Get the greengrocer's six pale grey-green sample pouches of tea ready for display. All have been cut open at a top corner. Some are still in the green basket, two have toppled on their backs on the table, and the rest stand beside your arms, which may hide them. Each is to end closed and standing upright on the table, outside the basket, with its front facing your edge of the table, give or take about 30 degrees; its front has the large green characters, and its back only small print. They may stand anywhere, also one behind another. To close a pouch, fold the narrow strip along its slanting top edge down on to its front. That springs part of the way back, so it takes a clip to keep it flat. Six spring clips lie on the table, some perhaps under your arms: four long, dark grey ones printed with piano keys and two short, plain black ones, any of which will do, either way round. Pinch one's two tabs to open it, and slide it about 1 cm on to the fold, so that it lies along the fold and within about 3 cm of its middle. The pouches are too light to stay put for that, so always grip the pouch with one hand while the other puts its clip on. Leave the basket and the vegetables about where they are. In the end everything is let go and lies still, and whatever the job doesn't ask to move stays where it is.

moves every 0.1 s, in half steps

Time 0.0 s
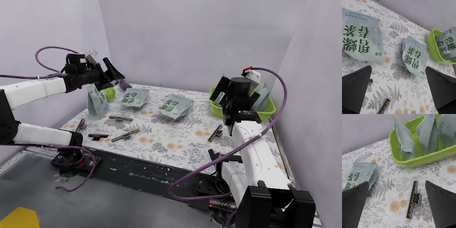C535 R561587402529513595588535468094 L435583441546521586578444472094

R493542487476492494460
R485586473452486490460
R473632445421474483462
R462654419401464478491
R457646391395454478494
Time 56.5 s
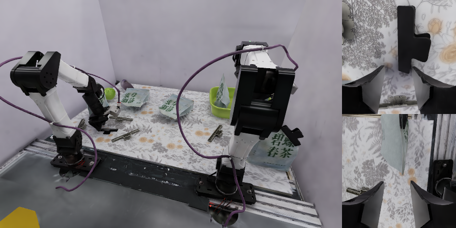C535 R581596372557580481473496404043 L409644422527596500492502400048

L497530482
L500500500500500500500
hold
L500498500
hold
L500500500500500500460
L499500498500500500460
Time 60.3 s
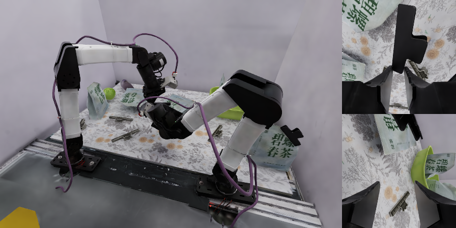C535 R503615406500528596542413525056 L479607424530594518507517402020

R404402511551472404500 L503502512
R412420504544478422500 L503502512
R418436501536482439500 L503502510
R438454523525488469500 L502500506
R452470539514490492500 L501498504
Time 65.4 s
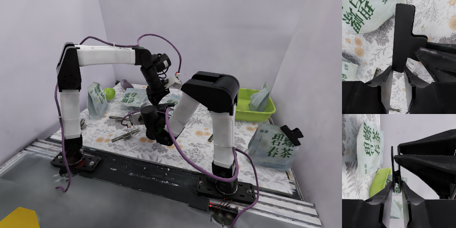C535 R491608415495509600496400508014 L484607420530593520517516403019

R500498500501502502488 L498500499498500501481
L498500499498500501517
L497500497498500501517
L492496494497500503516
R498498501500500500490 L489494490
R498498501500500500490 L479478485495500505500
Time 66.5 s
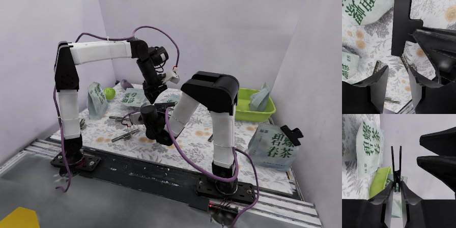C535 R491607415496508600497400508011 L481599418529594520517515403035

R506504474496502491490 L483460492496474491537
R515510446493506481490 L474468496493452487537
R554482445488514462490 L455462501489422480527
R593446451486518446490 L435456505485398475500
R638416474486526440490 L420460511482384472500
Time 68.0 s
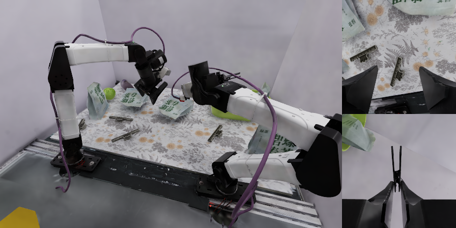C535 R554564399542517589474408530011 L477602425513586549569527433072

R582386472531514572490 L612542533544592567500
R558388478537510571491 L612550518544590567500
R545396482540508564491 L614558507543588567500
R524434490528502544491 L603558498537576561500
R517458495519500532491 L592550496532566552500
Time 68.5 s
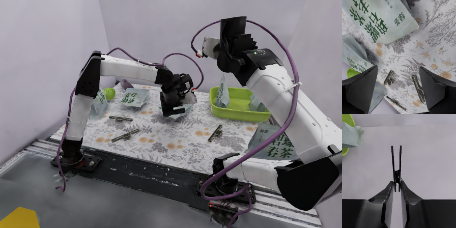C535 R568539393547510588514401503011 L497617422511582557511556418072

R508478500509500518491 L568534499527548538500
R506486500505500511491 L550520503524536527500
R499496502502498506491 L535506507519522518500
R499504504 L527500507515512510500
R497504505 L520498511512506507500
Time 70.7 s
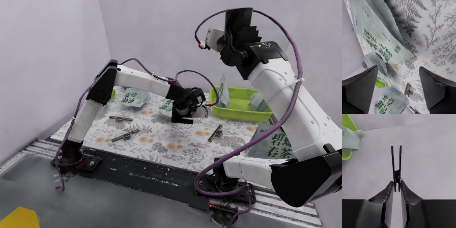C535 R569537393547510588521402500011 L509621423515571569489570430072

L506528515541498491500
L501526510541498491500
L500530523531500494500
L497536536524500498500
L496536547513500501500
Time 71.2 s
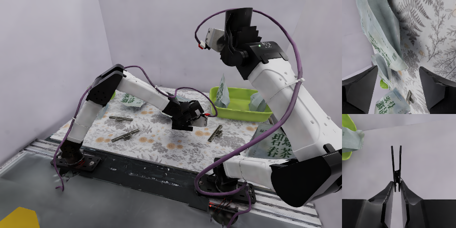C535 R569537393547510588521402500011 L510627424518556581490583445072

L492540550505498503500
L484536548501496504500
L480530541499494504500
L482524527
L485522514
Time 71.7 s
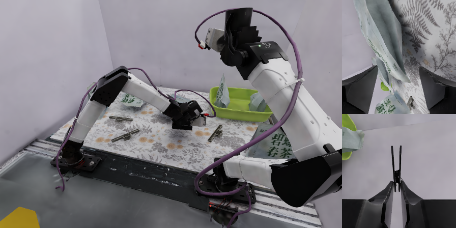C535 R569537393547510588521402500011 L510631431517553583490585448072

L486520510
L486518510
L486518510
L486520510
L486520508
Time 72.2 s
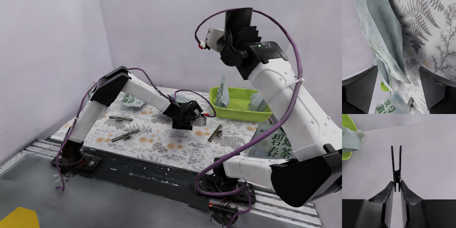C535 R569537393547510588521402500011 L510631431517553583490585448072

L486518508
L489516505
L494510502
L501506498
L503502495
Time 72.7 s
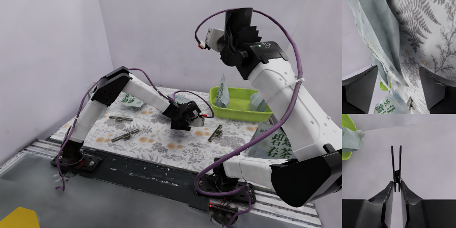C535 R569537393547510588521402500011 L508633433515554583489584447072

L503500497
hold
hold
L501498498500500500460
L501498498502500499460
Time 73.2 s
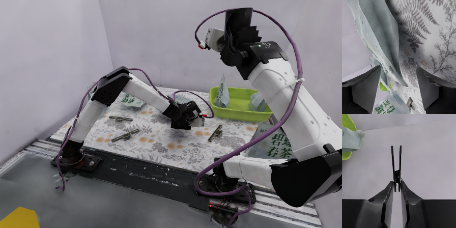C535 R569537393547510588521402500011 L508634432515554583489584447048

L501498498502500499460
L499498498500500500466
L499498498500500500470
L501502498498500501480
L498510494494502502483
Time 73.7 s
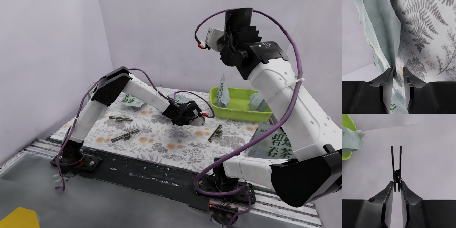C535 R569537393547510588521402500011 L509632433514550585490586451016

L498512492492502502484
L498512492492502502484
L498512492492502502490
R497504497502500501490 L499498496495502503490
R495508495505500505490 L498484499499502504490
R484520494506496507490 L501450502505502505490
R474534496506492509490 L502418506509504504490
R465542499506488509490 L502388508515502502490
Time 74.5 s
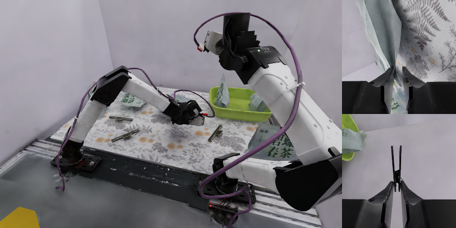C535 R568540392546510589523403499011 L508629433513551585487586451014

R465544499507488511490 L503366510518502499490
R466542497507488511490 L506362507516500490488
R466542497507488511490 L507370504512500482492
R466544497506488509490 L492366494492496446500
R466546497506488509490 L479354485475492412500
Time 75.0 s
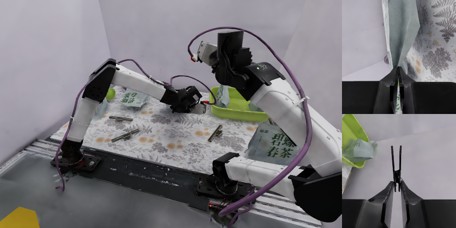C535 R561548391537508592528404498011 L508612433519549585494587451001

R468544496506490509490 L460330475463486384500
R467542498506490509490 L445314471460482372500
R465542501504488507490 L442320470458480372500
R465542501503488505490 L446334469457478375500
R463540501502488501490 L469358469452480378500
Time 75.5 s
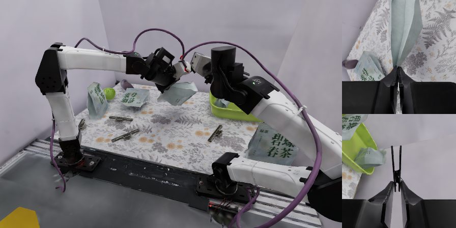C535 R555556390529507595531405498011 L498585424549552570548552429001

R462540504503488497490 L492374471446480380500
R458538507502490493490 L521384478438482384500
R459536509502490491490 L541388483435484385500
R457530509500490485490 L562386492429486386500
R456528512499490482490 L576376499427486387500
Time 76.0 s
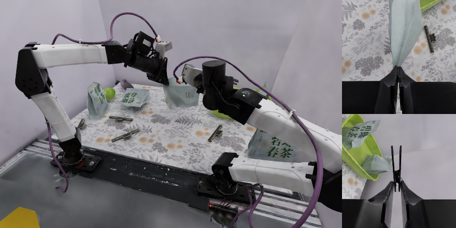C535 R548563392523506597528404499011 L499577418567549555567491426001

R454528514498492476490 L590366512423488388500
R453528518497492472490 L603360523422490390500
R451528519496492468490 L611362537417492396500
R453528518495492466490 L609362546416494400500
R455526516495492466490 L597364555415496406500
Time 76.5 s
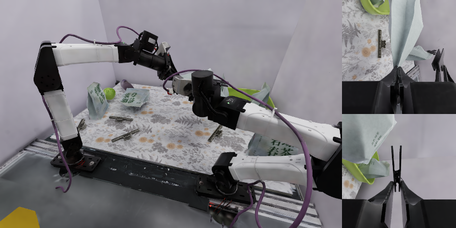C535 R541568395520504598515401501011 L513573419583544534555426461001

R457528516493494467491 L585362563419498412500
R462528512494494469491 L565368568434498422500
R465528509495494472491 L551376567449498433500
R472526505494494477491 L534384559471498446500
R478524502495494481491 L524386552489498451500
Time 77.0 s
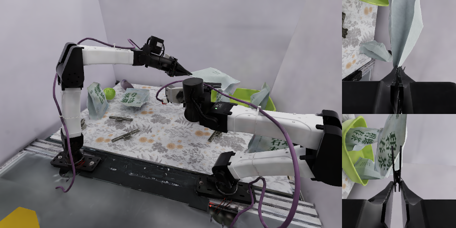C535 R535573397518504598499400504011 L524572429592536517534407514000

R482518501496494485491 L515388542508496459500
R485516500497496488491 L510398539519494464500
R489512499496496491491 L507404533525492469500
R489510499496496491491 L506406531530492472500
R489510499496496491491 L506408531530492472500
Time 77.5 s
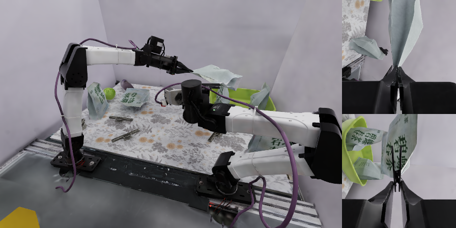C535 R534574397518504598496400505011 L525570431594532513528407524000

R489510499496496491491 L506408531532492473500
R491510498496496491491 L506410531532490473500
R492510500496496493491 L504412532532490473500
R496508499496498493491 L504418530531490475500
R498508501497498495491 L503430526527492478500
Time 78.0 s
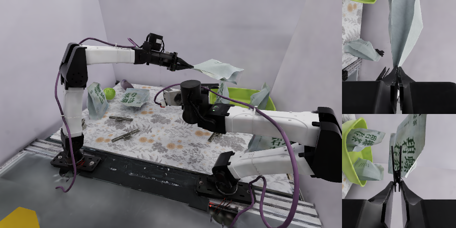C535 R533575397517504599494400505011 L526564433595526516523405520000

R498508501497500495491 L503446518523494484500
R500506500 L503462510517496487500
L503476503512498491500
L500484500507500494500
L499492496
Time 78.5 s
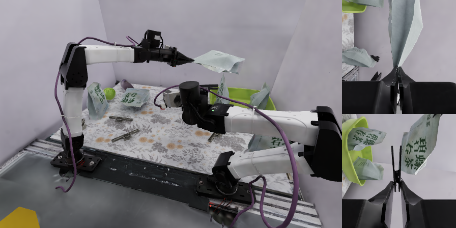C535 R533576397517506598492401507011 L526558436596518521516402512000

L498498494
L498502494
L498504494
L498504494
L498502494
L498504494
L498504494
L498504494
L499504496
L499502496
L499502496
L499502496
R501490502497498505491 L499502496
R501482504494500508490 L499504496
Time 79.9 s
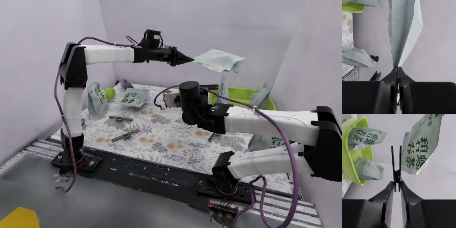C535 R533576397517506598492401508011 L526558436596517521515402511000

R508448506494500518491 L499504498
R513414509497502528491 L499504498
R520388507501502535491
R528384503501502537491
R520402511501498527491
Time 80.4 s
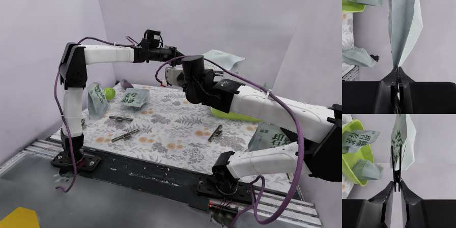C535 R536558398518507598510401506011 L526558436596518520516402511000

R511420520502494516491
R505460534502494506491
R500484541501492502491
R502496539502494501491
R502496532505496505491
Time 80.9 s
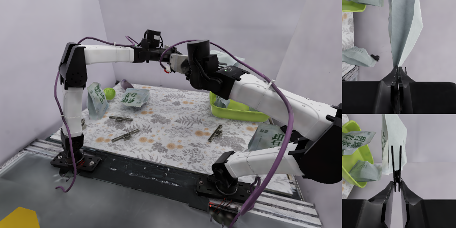C535 R539553402519509598514401507011 L526558435596518520516402512000

R498502523505496505491
R498510515505498505490
R496514509505498505490
R496516507505498505491
R496516507507498504491
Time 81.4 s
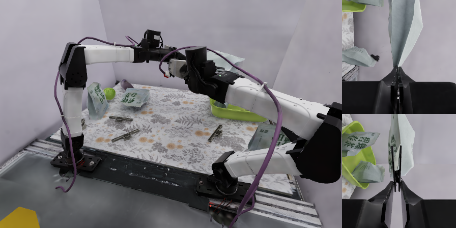C535 R538559405519511598513401508011 L526558435596518520516402512000

R495514505508496506490
R494512508508496506491
R495506512508494506490
R496496518508494506490
R497494521508494506490
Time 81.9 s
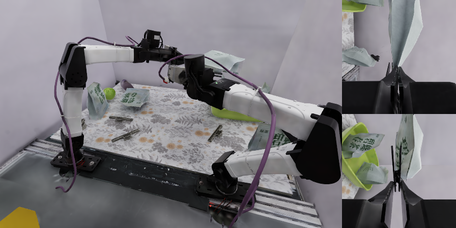C535 R537564406519511598513401509011 L526559435596518520516402512000

R504492522507498504491
R506494521505500503490
R506494507504502499491
R505494495
R500488484504500499490
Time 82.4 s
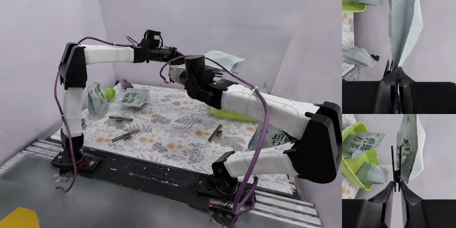C535 R538565408520511597513401508011 L526559435596518520516402512000

R500482477
R499468482504498501490
R503460487502498501490
R510458497
R511452503505500505490
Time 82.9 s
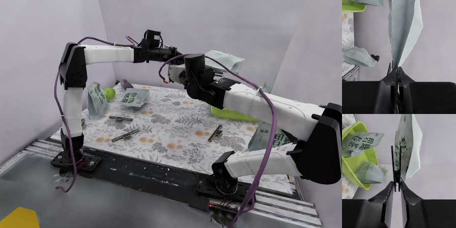C535 R537562406519511598513401508011 L526559435596518520516402512000

R507464504505500505490
R503474505505498503490
R503480505
R503478503
R503478503
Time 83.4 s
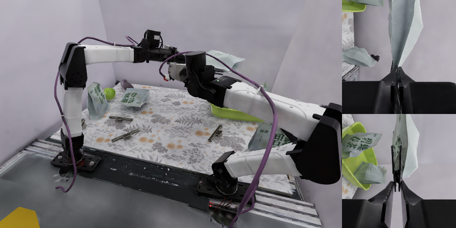C535 R538561406519510598513401508011 L526559435596518520516402512000

R503478503
R503478503
R501482502
R500488500
R498496501
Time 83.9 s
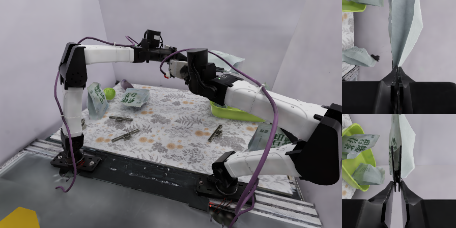C535 R538559407518509598514401507011 L526559435596518520516402512000

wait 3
R500496500
R502496499
R502494499
R502492499
R501492498
R502494499
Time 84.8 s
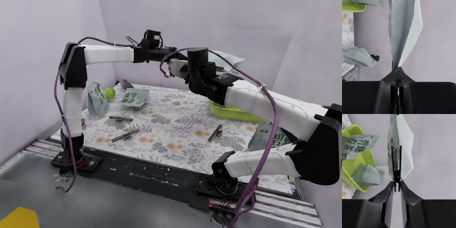C535 R538558407518508598514401506011 L526559435596518520516402512000

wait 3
R502500499 L503500497
R504500499500502500490 L504500493
R506502498 L506500490500502500500
R508502498498504501491 L505498488500504500500
R508502498 L508498483
R508502498498504501490 L509498481500506500500
R508506498 L509498481
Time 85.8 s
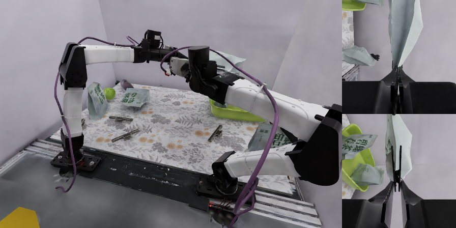C535 R539557407519508598515401505011 L526559435596518519516402512000

R508508498 L508498483
R506508498 L506498484
R504508499 L507498486
R504508499 L506498484
R504508499 L507498486
R504508499 L507498486
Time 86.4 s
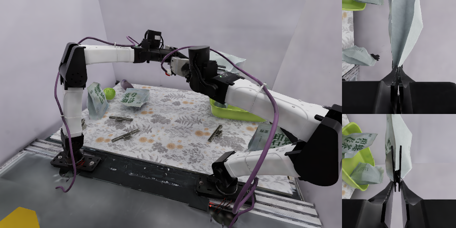C535 R539557407520508598515401505011 L526559434596518520516402512000

R502508499 L505498486
R500508500 L505498486
R500506500 L503498489
R498506501 L503498489
R498506501 L501498489
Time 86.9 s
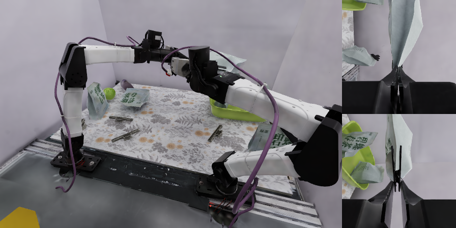C535 R540557406520509598515401506011 L527559434596519520517402512000

R498504501 L502496491
R498504501 L502496491
R498504501 L500496492
R498504501 L500496494
R498504501 L500496494
R498504501 L500496494
R498502501 L500496494
R498504501 L500496494
L500496494
R498504501 L500496494
L500496494
L500496494
L501496496
L501496496
L501496496
R496502501 L499498498
R494502502 L499496502
R494502502 L496498507499500498500
R494502502500498500490 L495498512499498498500
R494500502 L491498515
R492500502 L491498519502496499500
R490500503 L489498521
R490500503502496499491 L488498524
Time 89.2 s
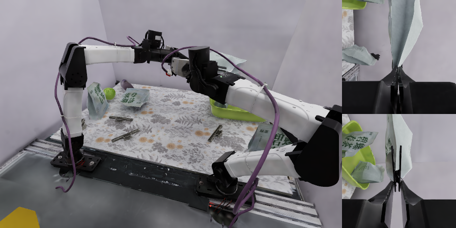C535 R540558406521509597515401506011 L527559433596519519517402512000

R492498500 L488498526500494500500
R492498500 L488498526502494499500
R492498502 L490496525501494498500
R492496502 L490496525501492498500
R494496502 L490496525501492498500
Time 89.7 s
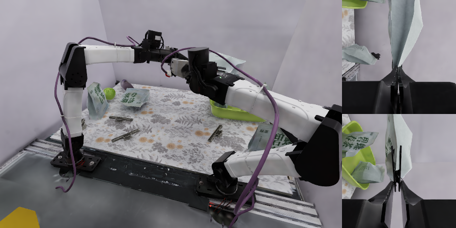C535 R539558406520509598515401506011 L527559434596520518517402512000

R494496502 L490496525503492497500
R496496501 L492496525503492497500
R497496503 L493496522504492499500
L495498520504492499500
L496498518502492499500
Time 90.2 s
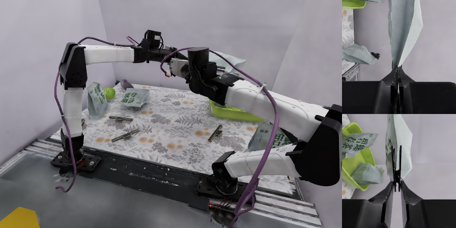C535 R539558406519508598514401505011 L526559434597518518516402512000

L498500515502494499500
R502496499 L498504515501492502500
R505496497 L498506515499492502500
R507494496 L498508515499492502500
R505496497 L498508515499492502500
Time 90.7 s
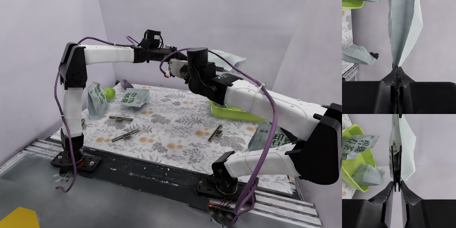C535 R538558407518509598514401506011 L526558434597517518515402511000

R505496497 L497508513499492502500
R505496497 L497508513499494502500
R505496497 L499508511
R505496497 L498506507
R503496497 L499506504
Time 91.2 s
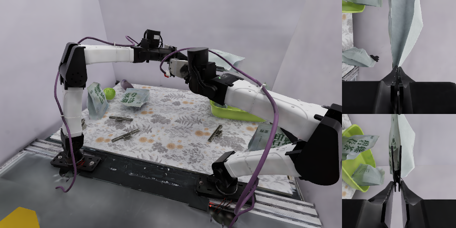C535 R538558407518508598514401506011 L526558436596517521515402511000

R504498499 L500506500
L501506498
L501506498
L501506498
L501506498
L501506498
L499504498
L501504498
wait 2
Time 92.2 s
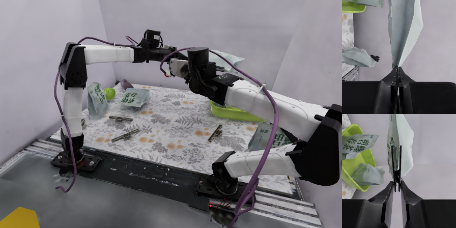C535 R538558407518508598514401506011 L526558436596518521516402512000

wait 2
R502500499 L503500495
R504500499500502500491 L506500490500504500500
R506500500 L506500484
R506500500498504501490 L509500479500506500500
R508500500 L510498477500508500500
R510500499 L512498474500508500500
R510500499498506499491 L513498472500508500500
R510500499 L513498472499508498500
R508500500 L510496477499508498500
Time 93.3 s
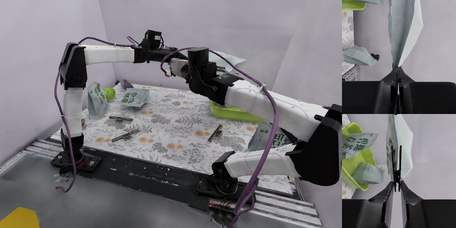C535 R539558406520508598515401505011 L527559434596519519517402512000

R506500500 L508496481501506498500
R504500501 L506496484501506498500
R504500501 L506496484
R504500501 L507496486
R504500501 L506496484
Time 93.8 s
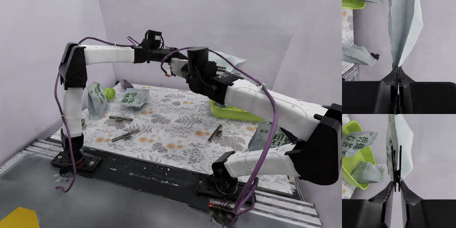C535 R539558406521509597514401506011 L527559434596519519517402512000

L505496486
L505496488
L503496489
L504498491
L502498493
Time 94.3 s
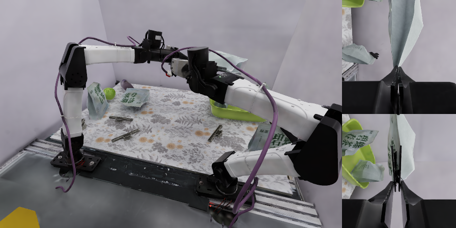C535 R540558406522509597514401506011 L527558432597518517516402512000

L501502496
hold
L498504507
L497504511
L497504511
L496504509
